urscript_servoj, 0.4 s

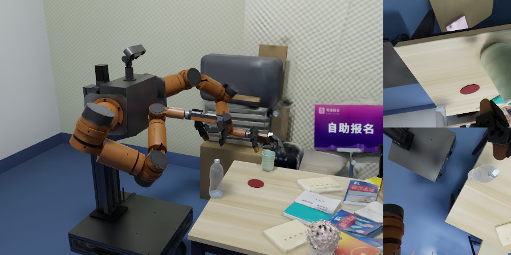R joints 155 -101 28 97 -25 -101 -129, 542 -92 318, 0 0 -100, -96 28 0, 60, tips -95 -71 151, -109 -132 154, -87 -153 152, -37 -91 43, -19 -109 34. L joints -115 -40 -35 97 48 -60 25, 736 349 102, 7 -81 -58, 84 36 -41, 126, tips -94 54 163, -159 188 138, -137 212 134, -37 90 43, -19 109 35. Torso joints 482. Base. Head 0 49. Camera 1010 -1562 947, -34 87 -34, 93 37 0
servoj([2.7066, -1.7582, 0.4820, 1.6986, -0.4331, -1.7573, -2.2596]) # right
rq_move(152) # right
set_thumb([-0.095, -0.071, 0.151]) # right
set_index([-0.109, -0.132, 0.154]) # right
set_middle([-0.087, -0.153, 0.152]) # right
set_ring([-0.037, -0.091, 0.043]) # right
set_little([-0.019, -0.109, 0.034]) # right
servoj([-2.0052, -0.6912, -0.6113, 1.6900, 0.8384, -1.0522, 0.4399]) # left
rq_move(42) # left
set_thumb([-0.094, 0.054, 0.163]) # left
set_index([-0.159, 0.188, 0.138]) # left
set_middle([-0.137, 0.212, 0.134]) # left
set_ring([-0.037, 0.090, 0.043]) # left
set_little([-0.019, 0.109, 0.035]) # left
set_torso([0.482])
set_base([0.000, 0.000, 0.0000])
set_head([0.0001, 0.8504])

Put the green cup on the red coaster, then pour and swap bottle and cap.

rq_move(153) # right
set_thumb([-0.095, -0.071, 0.152]) # right
set_index([-0.108, -0.131, 0.154]) # right
set_middle([-0.086, -0.152, 0.152]) # right
set_ring([-0.038, -0.091, 0.042]) # right
servoj([-2.0063, -0.7931, -0.6281, 1.5784, 0.9021, -1.0172, 0.4316]) # left
rq_move(115) # left
set_thumb([-0.094, 0.065, 0.156]) # left
set_index([-0.128, 0.155, 0.152]) # left
set_middle([-0.105, 0.177, 0.150]) # left
set_little([-0.019, 0.109, 0.034]) # left
set_head([-0.0001, 0.8489])
